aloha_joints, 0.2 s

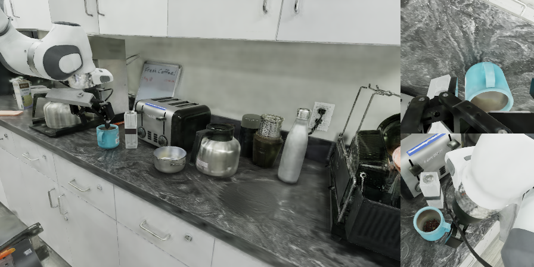R joints 15 -2 17 -143 8 159 -8, 460 281 119, 23 17 -96, -52 85 3, 88. Camera 128 -470 394, 74 58 -35, 64 -77 8
[0.258, -0.027, 0.291, -2.494, 0.138, 2.770, -0.139, 1.00]

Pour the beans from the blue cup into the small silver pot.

[0.261, 0.010, 0.296, -2.478, 0.088, 2.819, -0.153, 1.00]
